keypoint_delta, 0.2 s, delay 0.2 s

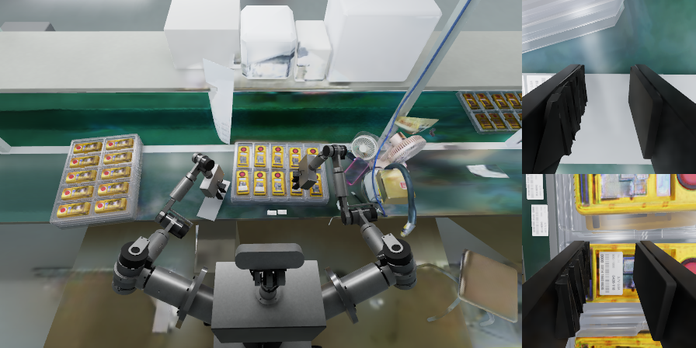R 188 1204 699, -35 94 1, 3 1 100, 30. L -187 1268 673, 24 97 -8, -28 -1 -96, 30. Camera 1315, 1 85 53, 100 -1 0

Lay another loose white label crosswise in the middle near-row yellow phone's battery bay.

R419504428487495506487494497 L500500500501500504499500496
